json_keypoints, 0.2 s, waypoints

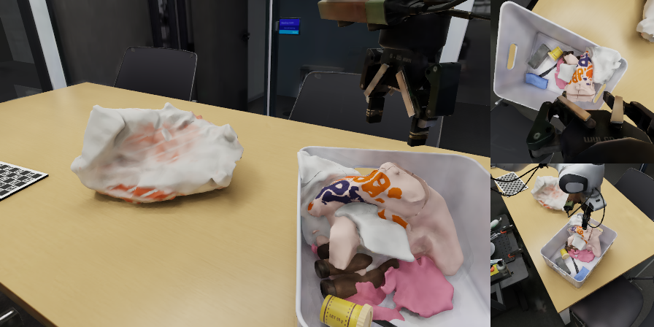R 621 -235 233, -2 -2 -100, 63 77 -2, 83. Camera 155 -322 409, 72 52 -46, 59 -81 -1
{"arm": {"points": [622.7, -232.9, 352.9, 587.8, -274.6, 234.2, 653.2, -194.8, 231.8]}}

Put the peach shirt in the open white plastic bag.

{"arm": {"points": [625.5, -233.9, 351.3, 589.1, -276.9, 233.5, 655.3, -197.9, 229.3]}}
